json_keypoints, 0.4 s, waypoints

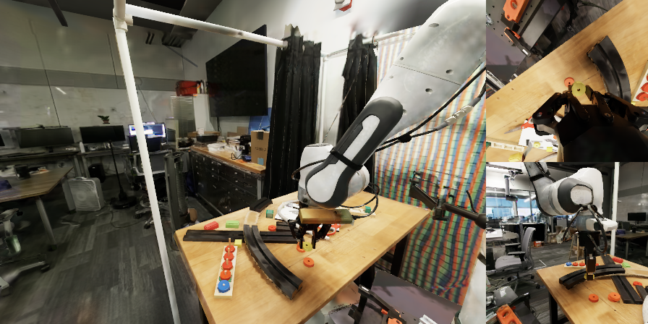R 386 -40 94, 2 0 -100, 69 72 1, 35. Camera 128 480 524, 72 -65 -24, -68 -73 -3
{"arm": {"points": [382.9, -39.4, 213.6, 366.6, -59.9, 93.2, 405.1, -20.1, 94.0]}}

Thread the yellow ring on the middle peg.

{"arm": {"points": [503.5, 90.7, 211.2, 496.1, 83.3, 91.3, 510.3, 97.4, 91.2]}}
